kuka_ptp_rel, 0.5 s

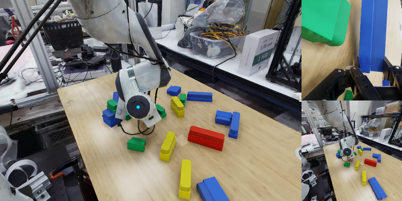R joints -8 33 20 -126 120 144 -62, 568 220 37, 47 70 -54, 49 30 82, 39. Camera 220 -395 524, 43 71 -56, 83 -55 -5

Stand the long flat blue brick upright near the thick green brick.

PTP_REL {A1 -0.22, A2 0.17, A3 0.24, A4 0.09, A5 0.04, A6 0.07, A7 -0.24}
GRIP(0.0)
